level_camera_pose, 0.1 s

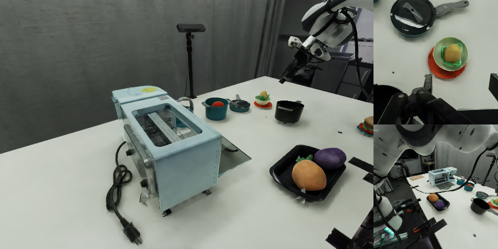R 475 297 917, -44 86 26, 43 -5 90, 74. Camera 457, -1 52 86, 100 3 0
R619574479456586526543495590074

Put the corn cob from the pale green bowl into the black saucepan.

R615578482453585524547500589074
